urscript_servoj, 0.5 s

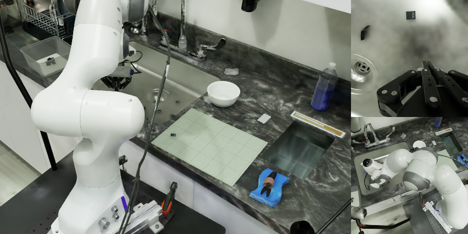R joints 29 47 10 -102 -11 149 14, 501 407 -108, -1 3 -100, -52 85 3, 6. Camera -439 -544 830, 64 44 -63, 57 -82 1
servoj([0.5021, 0.8224, 0.1758, -1.7856, -0.1980, 2.6084, 0.2375])
rq_move(239)

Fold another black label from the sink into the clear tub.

servoj([0.5068, 0.6319, 0.2830, -1.6481, -0.0250, 2.2274, 0.3220])
rq_move(255)
